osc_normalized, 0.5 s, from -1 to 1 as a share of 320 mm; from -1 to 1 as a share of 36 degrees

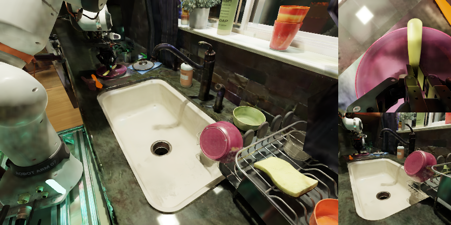R 304 595 40, -8 -9 -99, -78 63 0, 13. Camera 180 -415 452, 37 69 -62, 88 -48 0

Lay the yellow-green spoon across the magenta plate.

[0.007, 0.012, -0.003, 0.000, 0.000, 0.000, 1.00]
